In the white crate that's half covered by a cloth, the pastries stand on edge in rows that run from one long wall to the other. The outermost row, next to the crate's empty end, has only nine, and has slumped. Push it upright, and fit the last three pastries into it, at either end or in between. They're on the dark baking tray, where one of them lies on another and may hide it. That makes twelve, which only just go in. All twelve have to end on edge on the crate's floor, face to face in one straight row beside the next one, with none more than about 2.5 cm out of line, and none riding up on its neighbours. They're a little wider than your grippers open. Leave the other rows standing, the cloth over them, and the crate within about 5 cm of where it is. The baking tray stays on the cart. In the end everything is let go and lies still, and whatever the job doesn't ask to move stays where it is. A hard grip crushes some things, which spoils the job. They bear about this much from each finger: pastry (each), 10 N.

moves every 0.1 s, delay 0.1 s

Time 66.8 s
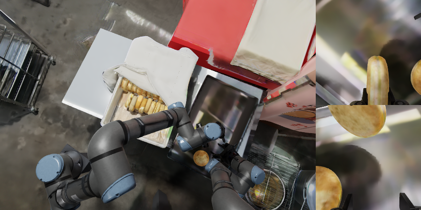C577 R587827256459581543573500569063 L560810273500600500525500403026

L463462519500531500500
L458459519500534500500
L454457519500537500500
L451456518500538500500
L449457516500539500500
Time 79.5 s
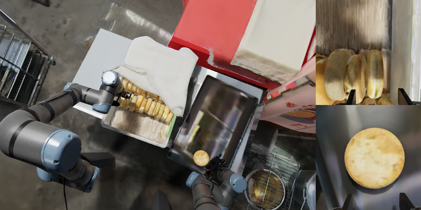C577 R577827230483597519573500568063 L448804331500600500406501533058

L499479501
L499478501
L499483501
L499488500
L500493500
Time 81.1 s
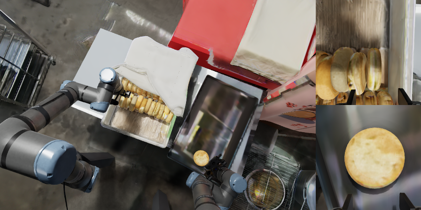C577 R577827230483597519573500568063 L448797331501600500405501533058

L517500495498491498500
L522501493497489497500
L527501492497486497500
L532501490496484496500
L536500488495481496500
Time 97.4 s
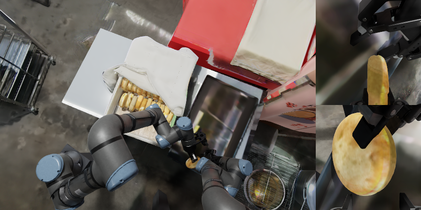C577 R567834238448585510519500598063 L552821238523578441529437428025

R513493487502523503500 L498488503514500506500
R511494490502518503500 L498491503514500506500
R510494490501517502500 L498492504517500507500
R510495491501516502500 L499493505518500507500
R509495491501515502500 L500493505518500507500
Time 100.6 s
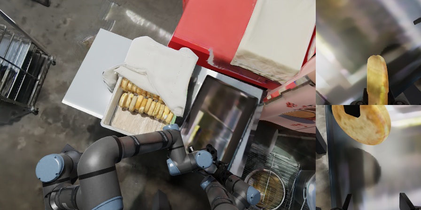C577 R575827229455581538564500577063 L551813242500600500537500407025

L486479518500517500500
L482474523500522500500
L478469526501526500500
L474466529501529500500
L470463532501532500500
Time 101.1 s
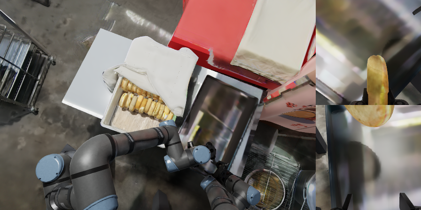C577 R575827229455581538564500577063 L547807248500600500519500402025

L466461533500535500500
L463460534500537500500
L461460534500538500500
L459460532500538500500
L459462530500538500500
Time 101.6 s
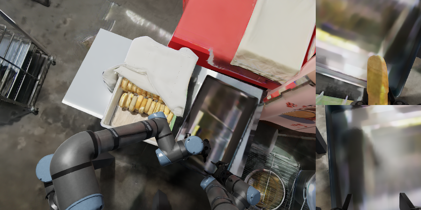C577 R575827229455581538564500577063 L537796258500600500483500401025

L458464528500538500500
L459466526500536500500
L460469523500534500500
L463472520500531500500
L467476517500528500500
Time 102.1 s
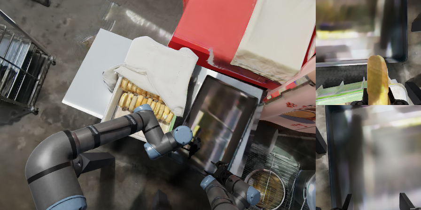C577 R575827229455581538564500577063 L525785267500600500447500415025

L471480513500524501500
L476484510500520501500
L482489507500514501500
L488493504500509500500
L493496503500505500500
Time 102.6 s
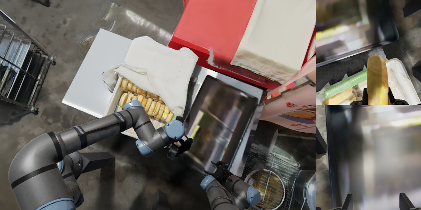C577 R575827229455581538564500577063 L517779271500600499429500430025

L496497501
L498498500
hold
hold
hold
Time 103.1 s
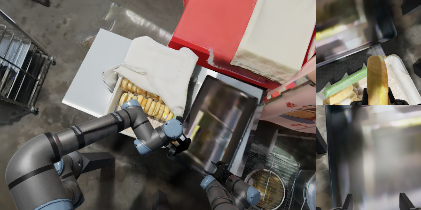C577 R575827229455581538564500577063 L516779271500600500426500432025

L499500501
L497501506500502500500
L493501512500504500500
L489502520500507500500
L484502529500509500500
L479502537501512500500
L473503544501515500500
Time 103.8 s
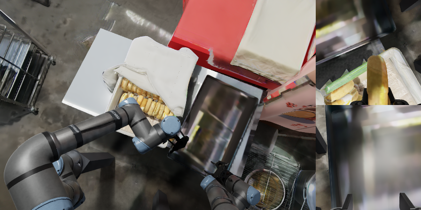C577 R575827229455581538564500577063 L513779275500600499423499436025

L468503550501517500500
L462504555500520500500
L457504558500521500500
L451504561500523500500
L447504562500524500500
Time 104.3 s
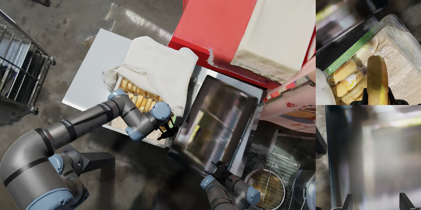C577 R575827229455581538564500577063 L503780290499600500413499451025

L442505561500525500500
L439505560500526500500
L436505558500527499500
L434505556500527499500
L432505552500527499500
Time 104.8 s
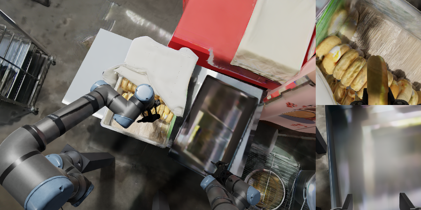C577 R575827229455581538564500577063 L486781308499600499403499476025

L431505548500527500500
L432506544500526500500
L433506539501525500500
L436505535501524500500
L439505531501523500500
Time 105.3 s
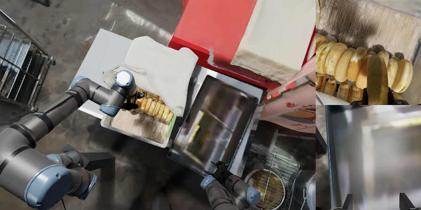C577 R575827229455581538564500577063 L466783322500600499400500504025

L443504526500521500500
L448504522500519500500
L454504518500516500500
L461503515500514500500
L469503511500511500500
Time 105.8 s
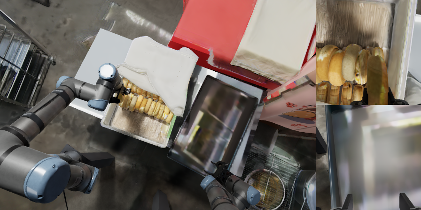C577 R575827229455581538564500577063 L449784330500600499403500525025

L478502508500508500500
L486501505500505500500
L492501503
L496500502
L498500502
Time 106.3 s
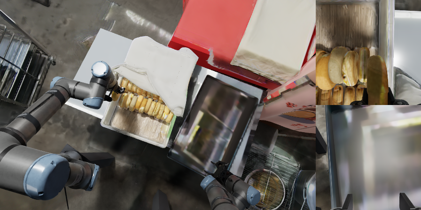C577 R575827229455581538564500577063 L443784332500600499405500533025

hold
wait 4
L501506500501500501500
L502511500501500503500
L502516500502500504500
L502520499502500505500
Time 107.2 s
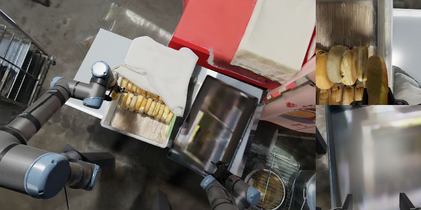C577 R575827229455581538564500577063 L442785333499600500406499533025

L502522499502500505500
L502523499501500504500
L501523498
L501523498
L500523498
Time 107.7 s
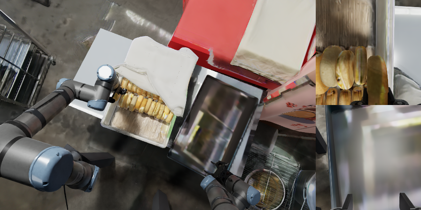C577 R575827229455581538564500577063 L443791333495600502406495533025

L500523498
L500523498
L500523498
L500518498
L500517498
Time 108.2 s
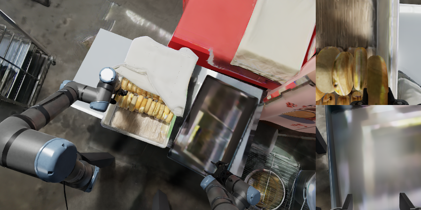C577 R575827229455581538564500577063 L443798333494600502406494533025

L501516498
L501514498
L501514498
L501513498
L501513498
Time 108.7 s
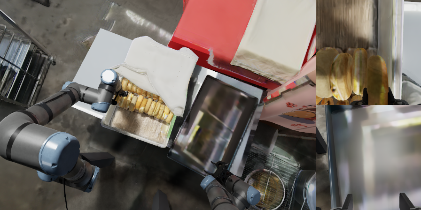C577 R575827229455581538564500577063 L443803333494600502406494533025

L501511498
L501510498
L501510498
L501509498
L501509498
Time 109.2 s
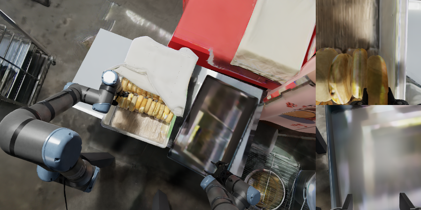C577 R575827229455581538564500577063 L443806333494600502406494533025

L501508498
L500507498
L500507498
L500506498
L500506498
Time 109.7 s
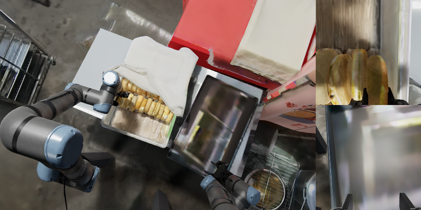C577 R575827229455581538564500577063 L444808333494600502406494533025

L500505498
L500505498
L500505498
L500505498
L500504498
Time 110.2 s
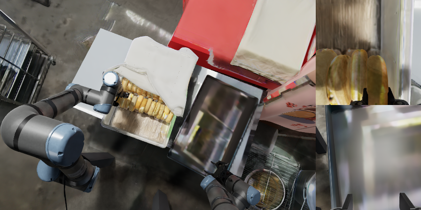C577 R575827229455581538564500577063 L444809333494600502406494533025

L500504498
L500504498
L500504498
L500505498
L500505498
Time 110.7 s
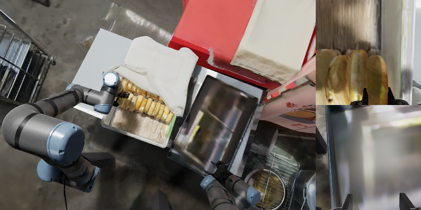C577 R575827229455581538564500577063 L444810333494600502406494533025

L500504498
L500503498
L500502498
hold
hold
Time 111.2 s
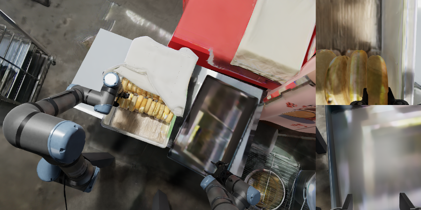C577 R575827229455581538564500577063 L444811332494600502406494533025

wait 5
L500499501500500500506
L501499500500500500506
L501499500500500500506
L501498500500500500506
L501498501
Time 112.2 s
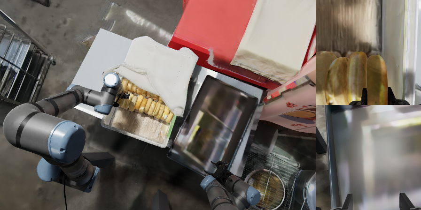C577 R575827229455581538564500577063 L444812332494600501406494533029

L501497501
L501493501
L501489501
L500485501
L500482501
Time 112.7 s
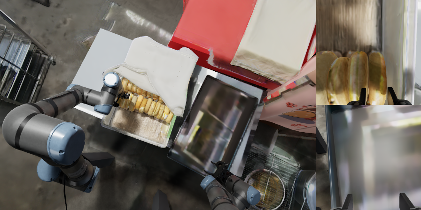C577 R575827229455581538564500577063 L444810332494600501406494533031

L500480501501500500531
L500479501501500500531
L500479501500500500531
L500479501500500500531
L500479501500500500523
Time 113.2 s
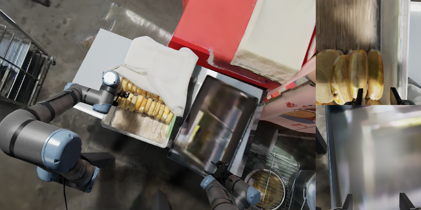C577 R575827229455581538564500577063 L444805332494600502406494533046

L500479501500500500508
L500479501
L500479501
L500478501
L500478501
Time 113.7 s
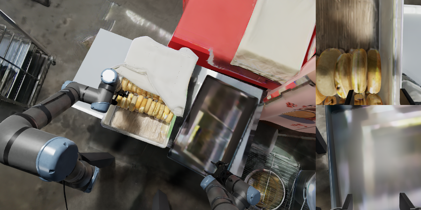C577 R575827229455581538564500577063 L444799332494600501406494533062

L500483501
L500488501
L500493501
L500497501
hold
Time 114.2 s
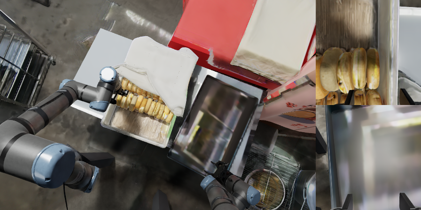C577 R575827229455581538564500577063 L444794332494600501406494533062

hold
hold
hold
hold
hold
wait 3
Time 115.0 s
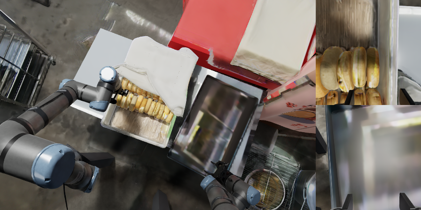C577 R575827229455581538564500577063 L444794333494600502406494533062

hold
hold
hold
hold
hold
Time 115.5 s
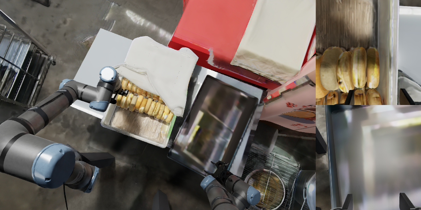C577 R575827229455581538564500577063 L444794332494600502406494533062

done
